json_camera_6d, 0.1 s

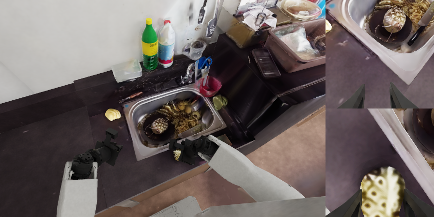R 89 231 804, -40 39 83, 23 -83 51, 51. L -201 170 722, 30 -9 95, 89 38 -25, 32. Base. Head -24 58. Camera 831, 0 -54 -84
{"right": {"position": [0.089, 0.231, 0.804], "rotation": [-0.885, -0.398, -0.240, 0.234, -0.828, 0.509], "gripper": 0.051}, "left": {"position": [-0.201, 0.170, 0.722], "rotation": [0.343, -0.919, -0.196, 0.889, 0.385, -0.248], "gripper": 0.032}, "base": [0.000, 0.000, 0.000], "head": [-0.419, 1.007]}

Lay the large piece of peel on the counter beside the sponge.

{"right": {"position": [0.089, 0.232, 0.803], "rotation": [-0.885, -0.398, -0.241, 0.231, -0.826, 0.515], "gripper": 0.046}, "left": {"position": [-0.201, 0.170, 0.722], "rotation": [0.343, -0.919, -0.196, 0.889, 0.385, -0.248], "gripper": 0.032}, "base": [0.000, 0.000, -0.001], "head": [-0.419, 1.007]}
